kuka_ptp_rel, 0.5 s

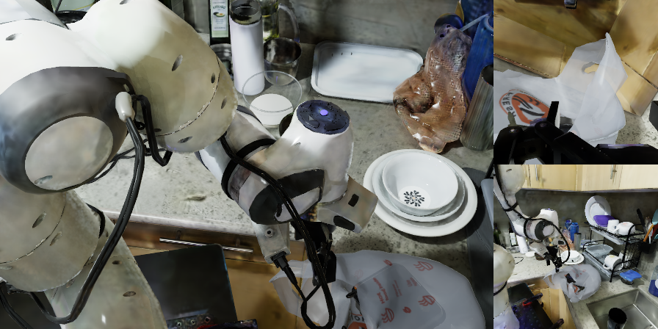R joints 18 -16 4 -167 1 153 17, 123 -323 132, 1 -3 -100, 100 4 1, 89. Camera -432 -84 1045, 65 -15 -75, -23 -97 0

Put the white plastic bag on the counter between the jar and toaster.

PTP_REL {A1 -0.49, A2 4.50, A3 0.24, A4 0.18, A5 -1.78, A6 4.16, A7 1.92}
GRIP(49.4)
